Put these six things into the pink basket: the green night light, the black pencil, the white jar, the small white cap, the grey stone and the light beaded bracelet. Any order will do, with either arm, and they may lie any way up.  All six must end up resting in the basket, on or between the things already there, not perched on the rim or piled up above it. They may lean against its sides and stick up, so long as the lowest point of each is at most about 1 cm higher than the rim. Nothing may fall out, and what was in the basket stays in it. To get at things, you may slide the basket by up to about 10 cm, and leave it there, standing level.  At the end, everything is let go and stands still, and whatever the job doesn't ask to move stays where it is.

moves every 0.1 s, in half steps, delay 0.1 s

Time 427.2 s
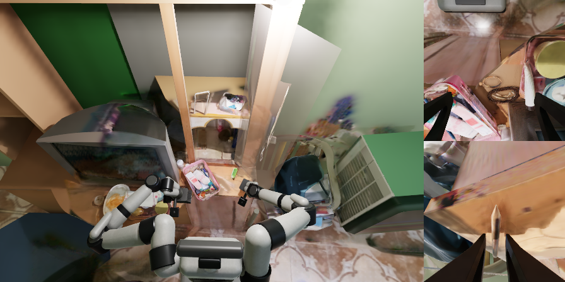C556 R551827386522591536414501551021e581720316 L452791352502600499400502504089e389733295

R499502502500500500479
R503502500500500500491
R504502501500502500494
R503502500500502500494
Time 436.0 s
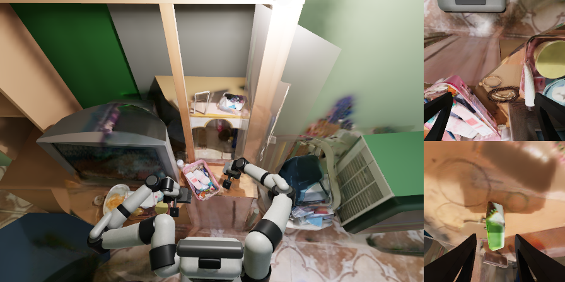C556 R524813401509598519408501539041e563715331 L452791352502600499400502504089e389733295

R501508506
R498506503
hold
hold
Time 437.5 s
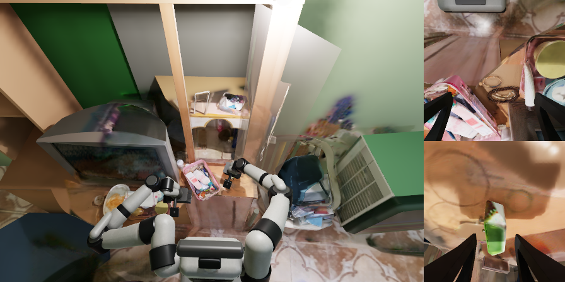C556 R525817404509597521408500539041e561718332 L452791352502600499400502504089e389733295

R498524499
R498520499
R498512499500500500471
R498506499500500500471
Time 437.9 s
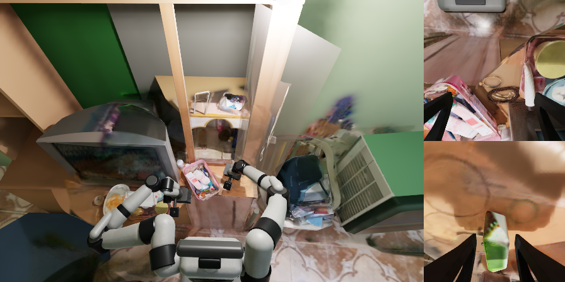C556 R526822404509597520408500539035e560721332 L452791352502600499400502504089e389733295

R498502499500500500482
R500502500500502500488
R501502498500502500488
R501502498500500500488
R499480492
R499460487
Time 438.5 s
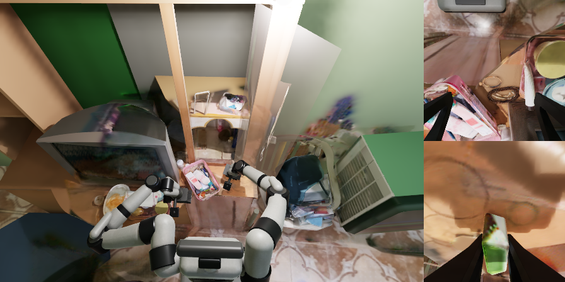C556 R525822403508598520408500539024e560721332 L452791352502600499400502504089e389733295

R493450485501492498490
R496448492502486497490
R484454481500476497490
R474458474500466497490
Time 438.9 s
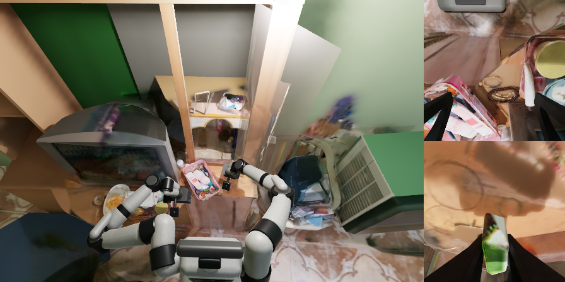C556 R521814401506597521405499531024e563715331 L452791352502600499400502504089e389733295

R476460478501466498490
R478462482501468498490
R491476491501482498490
R502490497
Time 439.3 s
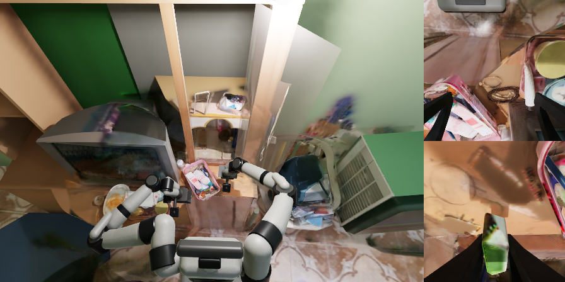C556 R515807396502598522401499510024e563710330 L452791352502600499400502504089e389733295

R507500497
R507500497
R504500498
R504500498
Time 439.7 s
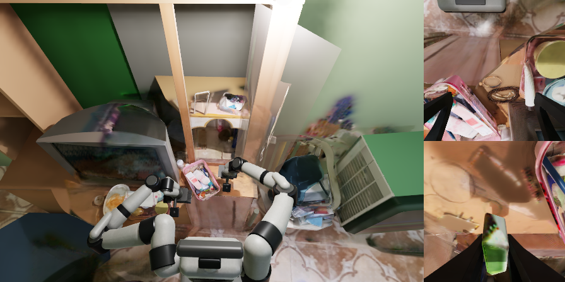C556 R515806396501598522400499509024e564709330 L452791352502600499400502504089e389733295

hold
hold
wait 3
R482494485503490500490
R462488471506478502490
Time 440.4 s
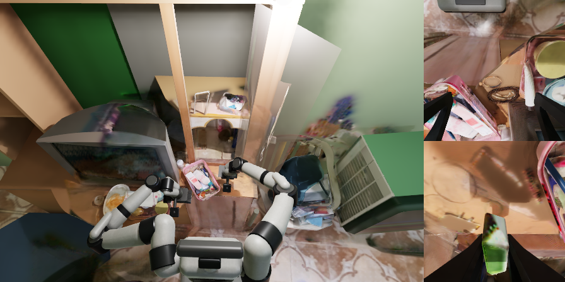C556 R515806396502598522400500509024e564709330 L452791352502600499400502504089e389733295

R446482462509470504490
R446478465512470504490
R468486480507482500490
R464486478507482500490
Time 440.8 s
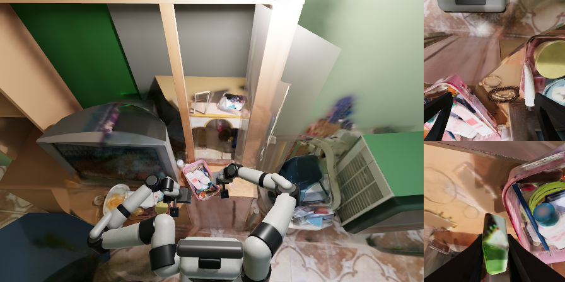C556 R505803387495596527401498487024e565706329 L452791352502600499400502504089e389733295

R455484471510474502490
R459488471507480505490
R463486476506482502490
R452482471510474500490
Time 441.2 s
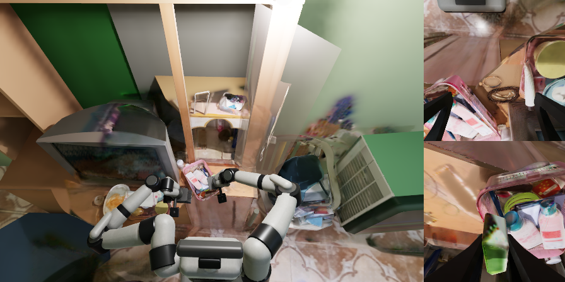C556 R498801382490595530404498473024e565704328 L452791352502600499400502504089e389733295

R453486472508478503490
R458496476507480505490
R463504476508478503490
R469520478504484501490
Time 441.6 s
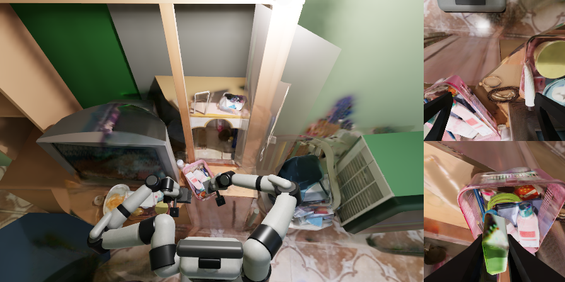C556 R492799377484593534409500458024e564703328 L452791352502600499400502504089e389733295

R476530488
R488532496
R498528496
R496520499
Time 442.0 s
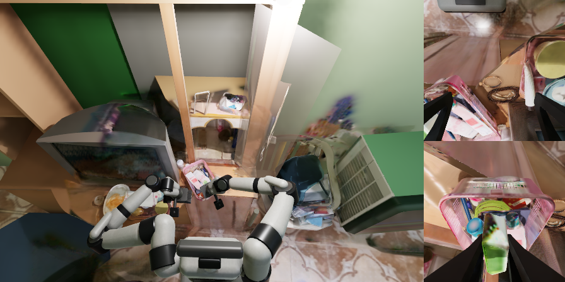C556 R488804374482592534412501453024e563705329 L452791352502600499400502504089e389733295

R493518503
R494522498
R494518498
R494514501
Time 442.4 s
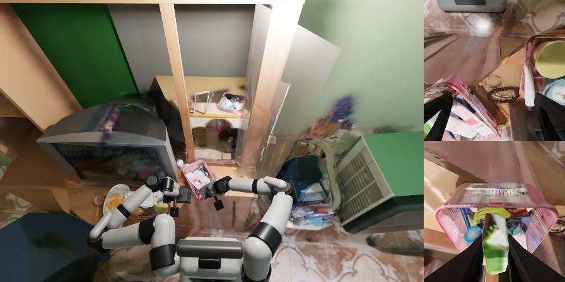C556 R488807374483592534412501453024e562708330 L452791352502600499400502504089e389733295

R494514501
R497516500
R496516499
R497512500
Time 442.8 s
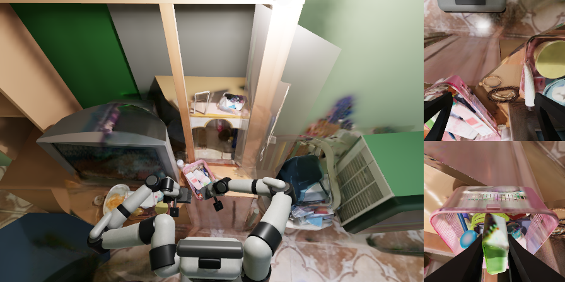C556 R488809374482592534412500453024e562709330 L452791352502600499400502504089e389733295

R497508500500502500514
R499504502500502500509
R499504502500502500507
R499504502
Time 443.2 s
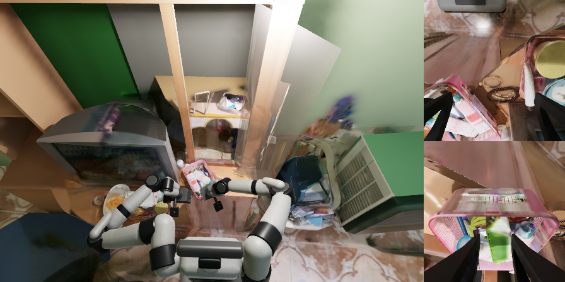C556 R488809374482592534412500453033e561710330 L452791352502600499400502504089e389733295

R499504502
hold
hold
hold
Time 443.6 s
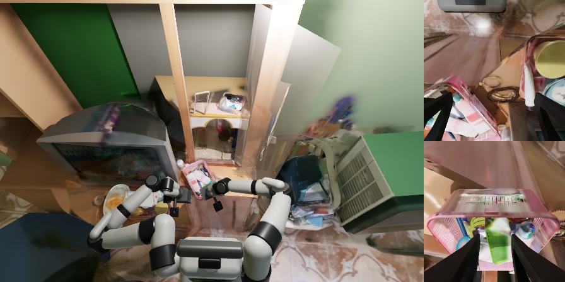C556 R487810374482592534411500454033e561710330 L452791352502600499400502504089e389733295

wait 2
R500466503
R502434504
R509436529494498501500
R524456560487498501500
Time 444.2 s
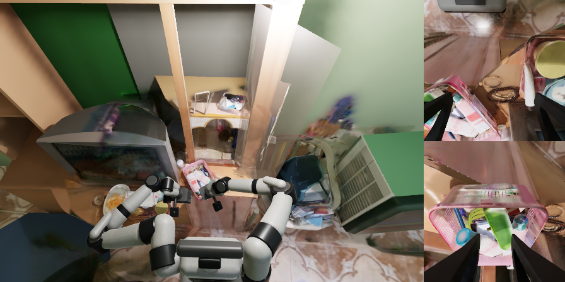C556 R487804373482593533412499453033e561707330 L452791352502600499400502504089e389733295

R532490569480498501500
R526504560477496501500
R514508556476496503500
R516512550477496501500
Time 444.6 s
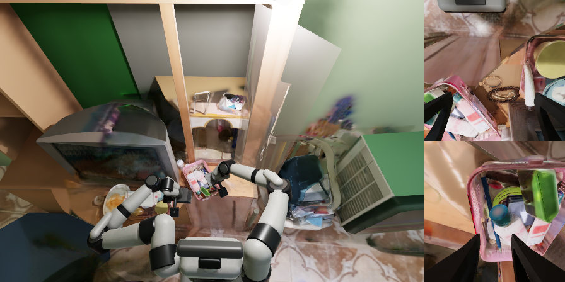C556 R494802388482596520412493454033e557706333 L452791352502600499400502504089e389733295

R507508529484496501500
R493518517490496503500
R489526512490496503500
R495530514492498501500
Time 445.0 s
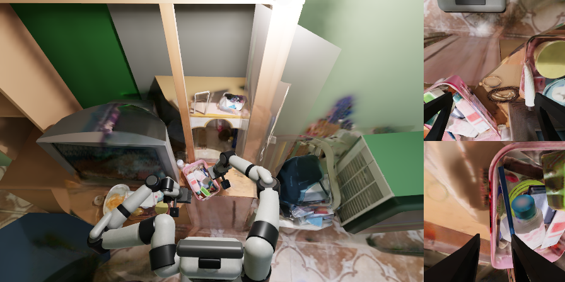C556 R497805395481598511412489453033e548711336 L452791352502600499400502504089e389733295

R494516505493498503500
R488512499
R490514498
R494516498
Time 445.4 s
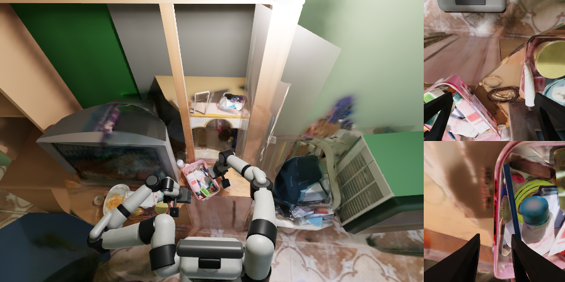C556 R497809397481598508413487453033e543715338 L452791352502600499400502504089e389733295

R491512499
R492508501
R492506501
R493506500
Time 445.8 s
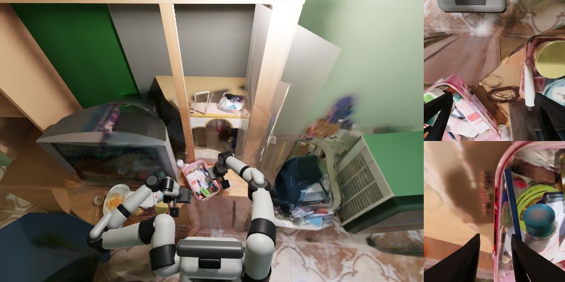C556 R496813397481598508413487453033e541717338 L452791352502600499400502504089e389733295

R493506500
R492504501
R493500503499500502467
R494498501499500502467
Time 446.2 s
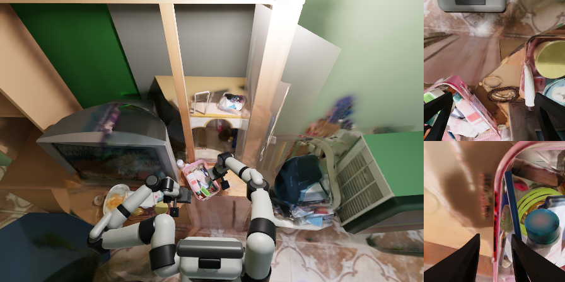C556 R496814397482598507413487453026e540718338 L452791352502600499400502504089e389733295

R496496499499500502481
R496496499
R498496499
R496496499
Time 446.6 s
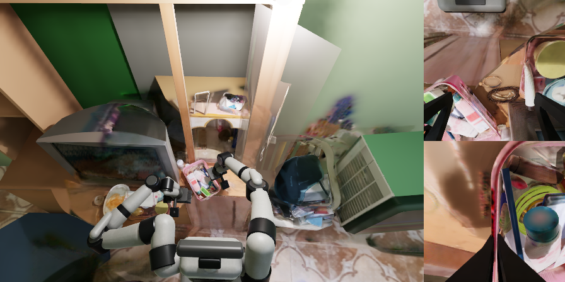C556 R496814397481598507413487453003e539719338 L452791352502600499400502504089e389733295

hold
hold
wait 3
R519498494502504501497
R536498486502510501497
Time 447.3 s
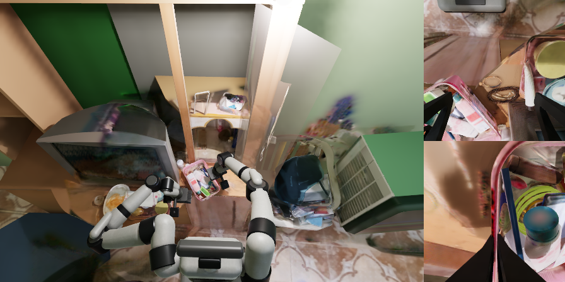C556 R495814397480598507413486453003e541718338 L452791352502600499400502504089e389733295

R554502482500514497497
R568502489502514494497
R572502492502516494497
R572502492501518496497
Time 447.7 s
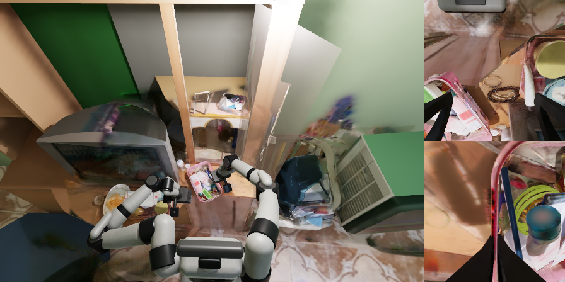C556 R502814393479598508410484461003e550717336 L452791352502600499400502504089e389733295

R551502497501510496497
R546502498502508497497
R541500494502510497497
R548502494501512496497
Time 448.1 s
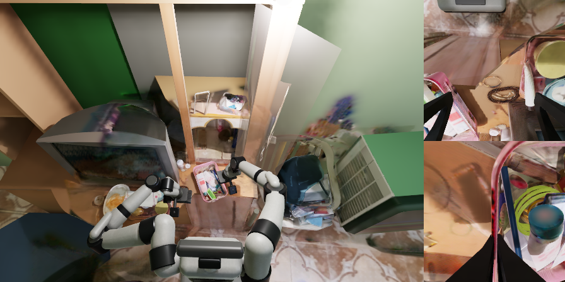C556 R509814391480598509407484468003e556715334 L452791352502600499400502504089e389733295

R539502500502506494497
R532502500502506497497
R527502497502506497497
R529502496501506496497
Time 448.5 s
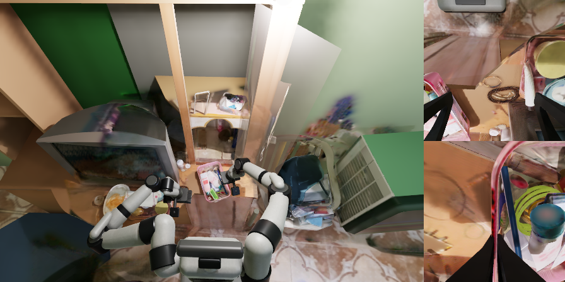C556 R514814390481598510405484472003e560714332 L452791352502600499400502504089e389733295

R528502498501504496497
R526502498
R526502498501504496497
R523502499
